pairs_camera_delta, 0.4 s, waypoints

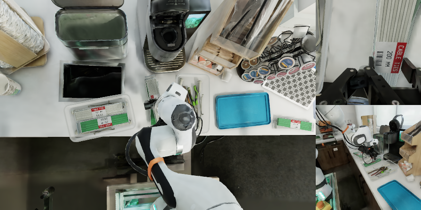R -7 -26 841, -22 -19 96, -96 23 -18, 48. Camera 891, 16 -6 -98

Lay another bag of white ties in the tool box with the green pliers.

position x=+57 y=+7 z=-39 rotation rx=-0.5 ry=+1.5 rz=+5.1 grip=-40
